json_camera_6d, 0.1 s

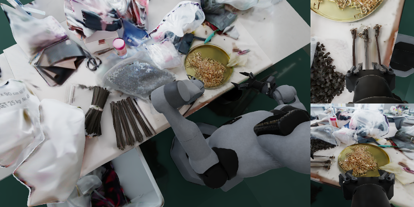R 527 -170 1181, -59 -42 69, 68 -72 14, 90. L 207 -9 1230, 1 24 97, 72 67 -17, 34. Camera 1218, 0 -23 -97
{"right": {"position": [0.527, -0.170, 1.181], "rotation": [-0.437, -0.553, -0.709, 0.678, -0.721, 0.144], "gripper": 0.090}, "left": {"position": [0.207, -0.009, 1.230], "rotation": [0.696, -0.699, 0.163, 0.718, 0.675, -0.172], "gripper": 0.034}}

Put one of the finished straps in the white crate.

{"right": {"position": [0.527, -0.170, 1.181], "rotation": [-0.437, -0.553, -0.709, 0.678, -0.721, 0.144], "gripper": 0.090}, "left": {"position": [0.206, -0.008, 1.236], "rotation": [0.697, -0.698, 0.164, 0.717, 0.677, -0.169], "gripper": 0.034}}
